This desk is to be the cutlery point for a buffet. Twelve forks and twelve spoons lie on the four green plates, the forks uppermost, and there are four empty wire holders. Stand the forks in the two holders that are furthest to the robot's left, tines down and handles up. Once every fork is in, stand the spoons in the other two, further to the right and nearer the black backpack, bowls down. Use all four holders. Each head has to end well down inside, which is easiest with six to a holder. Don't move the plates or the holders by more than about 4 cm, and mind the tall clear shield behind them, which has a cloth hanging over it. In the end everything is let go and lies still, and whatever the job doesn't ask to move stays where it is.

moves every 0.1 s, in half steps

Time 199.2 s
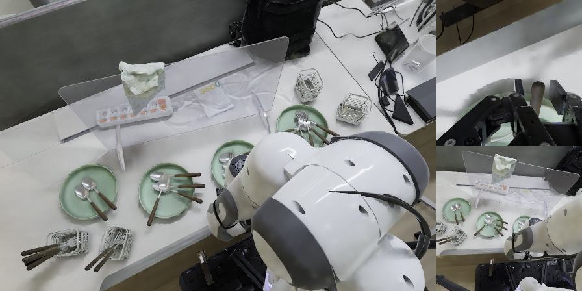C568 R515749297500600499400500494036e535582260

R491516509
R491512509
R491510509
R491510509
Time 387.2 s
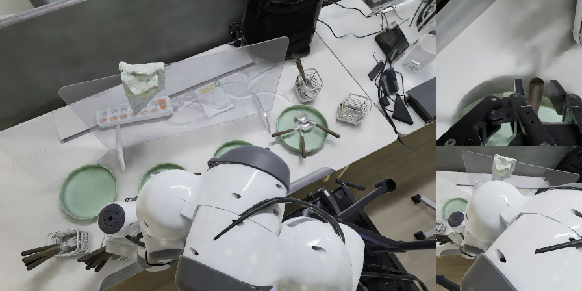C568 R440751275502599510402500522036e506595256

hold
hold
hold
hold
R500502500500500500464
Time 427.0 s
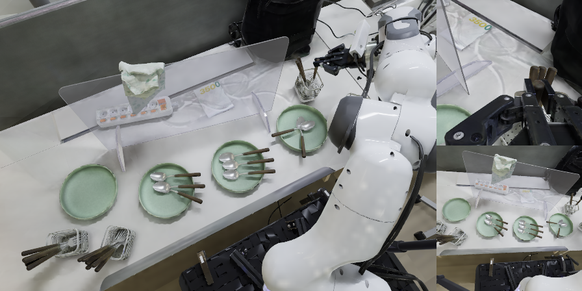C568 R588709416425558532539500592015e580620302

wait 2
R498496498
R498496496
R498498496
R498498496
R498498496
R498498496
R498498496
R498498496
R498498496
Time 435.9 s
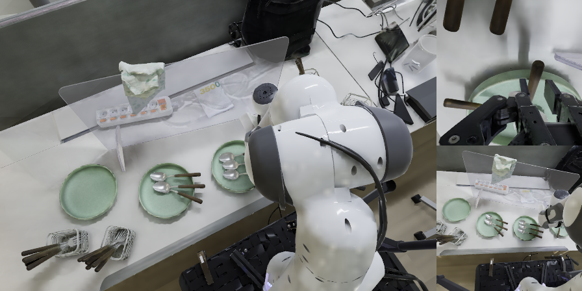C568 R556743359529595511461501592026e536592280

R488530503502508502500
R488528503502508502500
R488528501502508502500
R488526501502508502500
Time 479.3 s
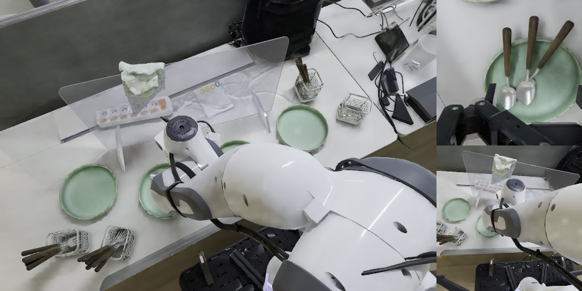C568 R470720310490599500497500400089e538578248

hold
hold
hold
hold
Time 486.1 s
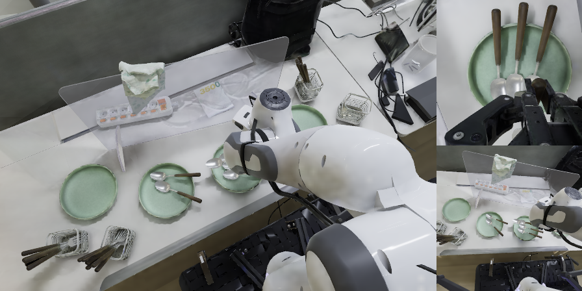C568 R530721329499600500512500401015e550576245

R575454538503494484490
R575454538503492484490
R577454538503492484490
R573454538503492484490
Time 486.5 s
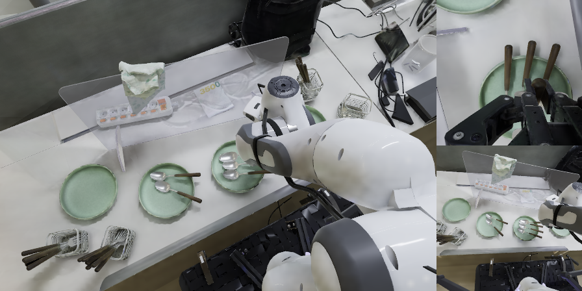C568 R542716335508600501516500401015e551576245

R575452540503492484490
R575452540503492482490
R573454540503492482490
R575454540503494482490
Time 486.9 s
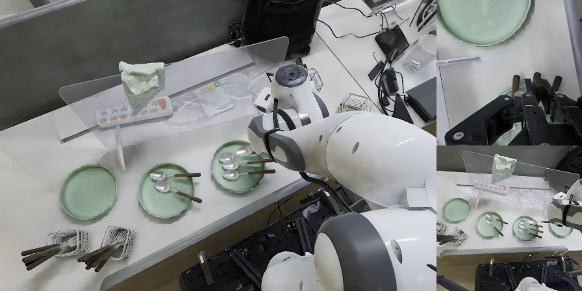C568 R554711342517598504520500402015e552576245

R575456542503494482490
R573458542503494482490
R573460544503492482490
R575462546503492482490
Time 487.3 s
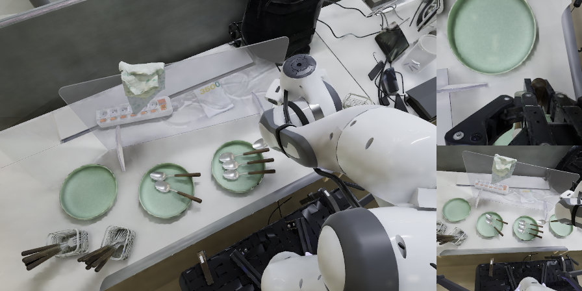C568 R566705348527596507523501403015e553576245

R573466546503492484490
R575468548503492484490
R576468550501492482490
R574470550501490482490
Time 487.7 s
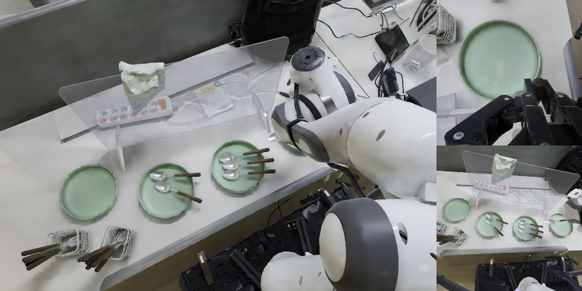C568 R577700354535593511526501404015e554576247

R574470552501490482490
R576472554503490482490
R574474554503490484490
R574474556503490484490
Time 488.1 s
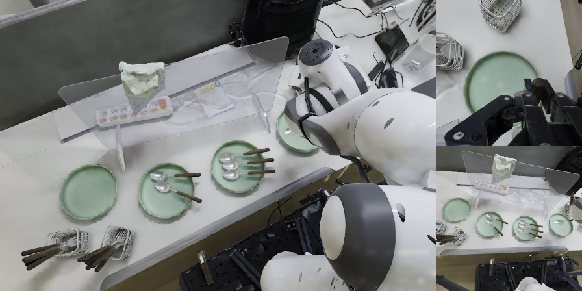C568 R589695360544589514530500405015e555577250

R576476558505490482490
R572478560505488484490
R574480562507488484490
R573482564507488484490
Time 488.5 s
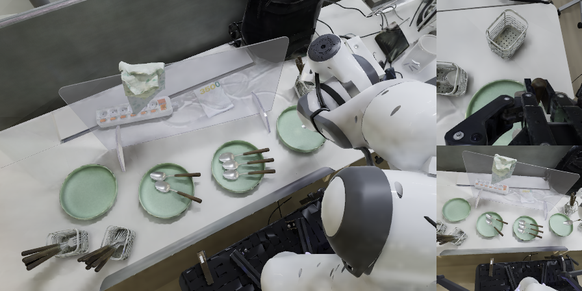C568 R601692367552584518534499406015e557578254

R571484564509490485490
R573486566509490483490
R575488566509490483490
R573490566509490485490
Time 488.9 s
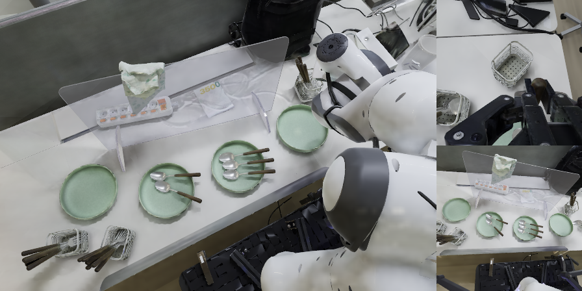C568 R614689374559577523538499408015e558580260

R575492568509490485490
R575492568511490485490
R573494568511490485490
R571498566511492487490
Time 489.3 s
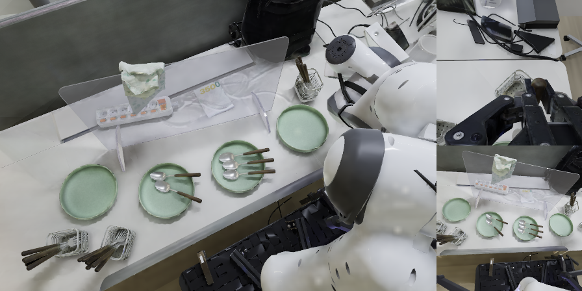C568 R626688381565571528542499409015e560582267

R566502561509492489490
R558502559509492491490
R546502552507494492490
R535500545506494494490
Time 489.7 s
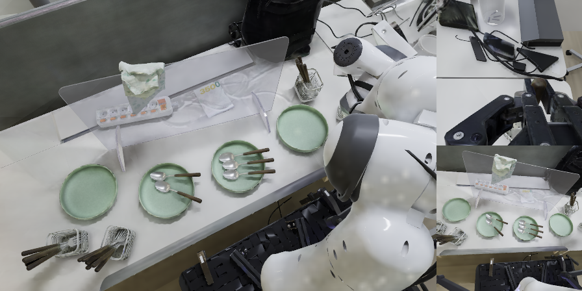C568 R635689387568566532544498410015e562586273

R527500540506494496490
R521500536506496498490
R518500529504496500490
R516500527
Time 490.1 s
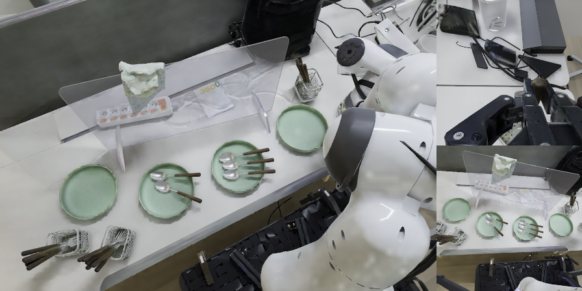C568 R639689390569565533544498410015e563588276

R512498525
R510498525
R510500523
R508500521
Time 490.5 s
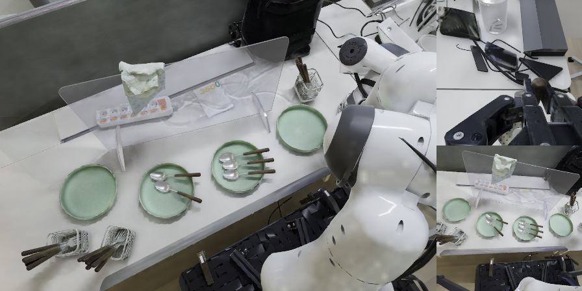C568 R641690391569564533544499410015e564589278

R505498518
R501496516
R497496516
R497494514
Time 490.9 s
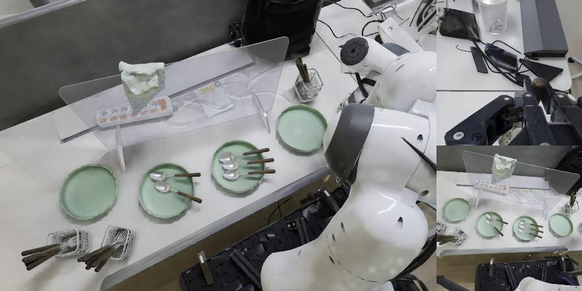C568 R642690392569564533544499410015e564589279

R495496514
R497496510
R498498506
hold
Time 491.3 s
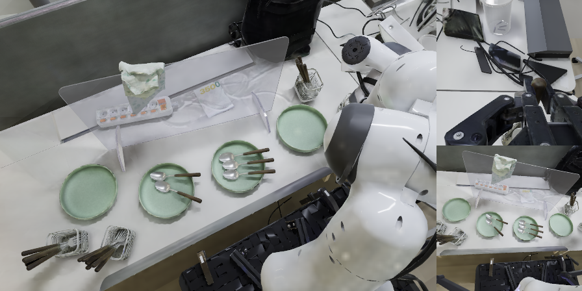C568 R642689393568564535545500411015e565590279

hold
hold
hold
hold
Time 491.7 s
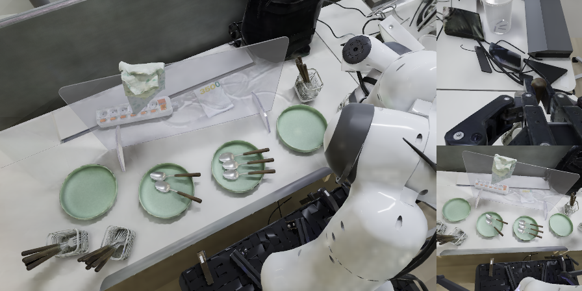C568 R642689393568565535546500411015e565590279

R506512496
R513522493
R509542493
R501554492
R494562494
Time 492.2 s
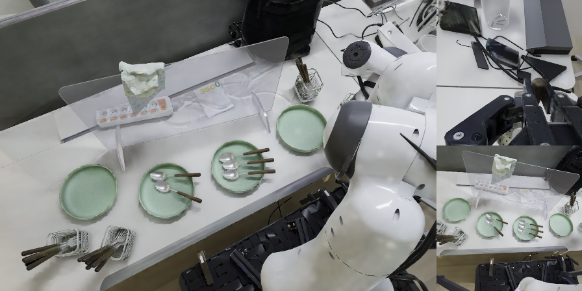C568 R643695392567566534546498411015e565592281

R488566495
R488564497506502498490
R488558497506502498490
R492542499506502498490
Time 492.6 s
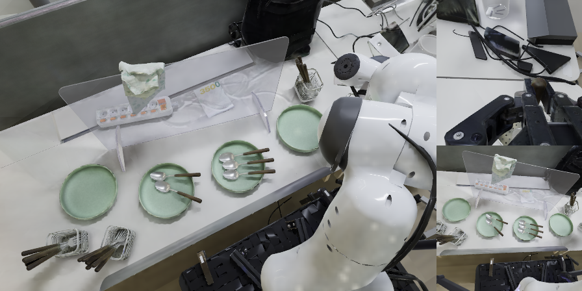C568 R641704391567566534546498411015e565594285

R494534500506502498490
R496526502506500498490
R498522502506500498490
R498518502506500498490
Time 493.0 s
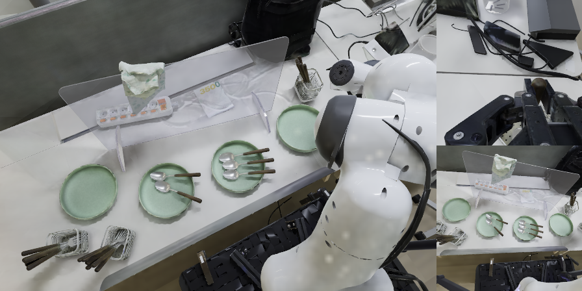C568 R640710391568565534546498411015e564597288

R498514502
R498514502
R498514502
R498516502
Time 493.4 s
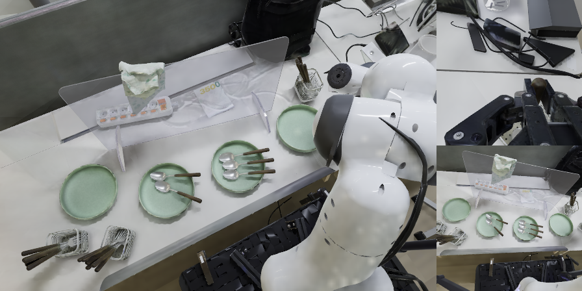C568 R640713390568565534547498412015e564598289

R498512502
R500506502
hold
R500498504
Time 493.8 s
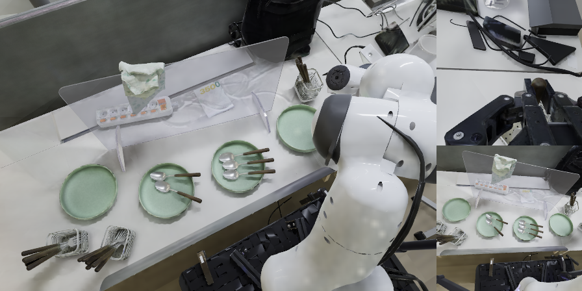C568 R639714390568565534546498411015e564598290

R500496504
hold
hold
hold
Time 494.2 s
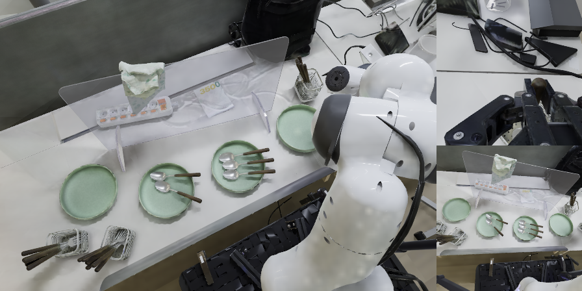C568 R639714391568564536546500411015e564598290

hold
hold
hold
R500500498500500500515
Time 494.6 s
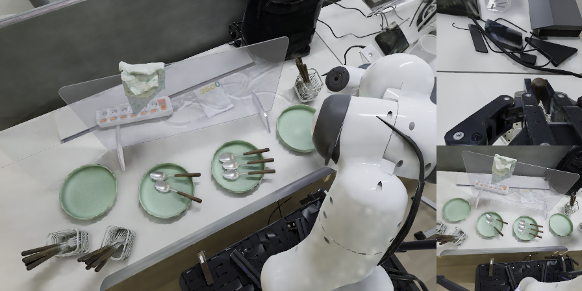C568 R639714391568564536546500411015e564598290

R500500498500500500515
R500500498500500500515
R500500500500500500507
hold
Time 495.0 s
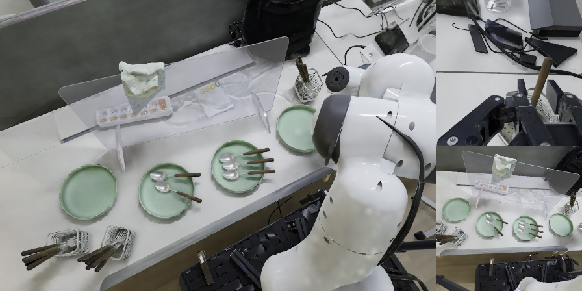C568 R639714391568564536546500411030e564598290

hold
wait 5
R494488496
R488476493
R475454486498502500500
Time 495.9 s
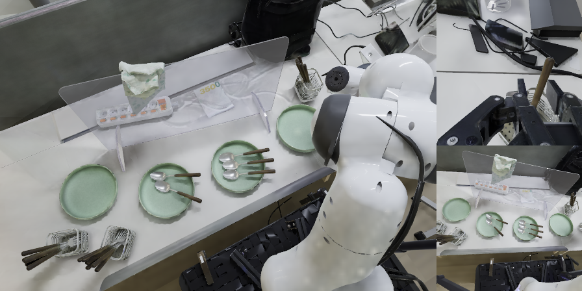C568 R639713391568564536546501411030e564598289

R465434479
R447428462496506506500
R432432443491508507500
R419454428487512511500
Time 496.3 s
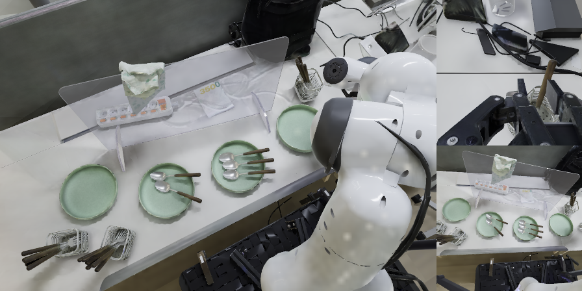C568 R633705391567565536545504411030e561593284

R408474419485514513500
R404492415485514515506
R404504415483514517506
R406508415483514517508
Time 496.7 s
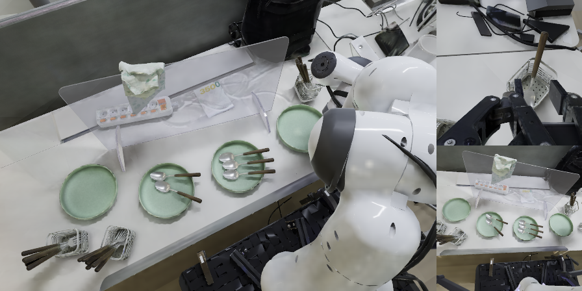C568 R621704386564570530539504408037e559588278

R408510417485514517500
R408510417485514517506
R408508417485514517500
R410506417485514517505
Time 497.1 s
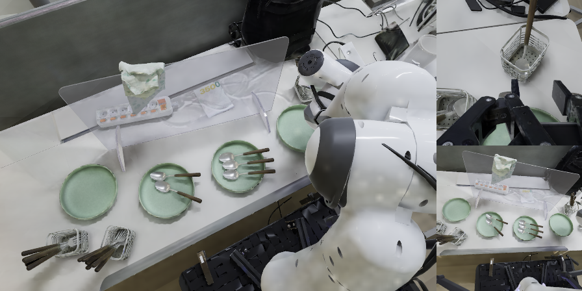C568 R607707378560577522531504405044e556585273

R410504417487514517500
R410504417487512517506
R410502417487512517500
R408502417487512515507
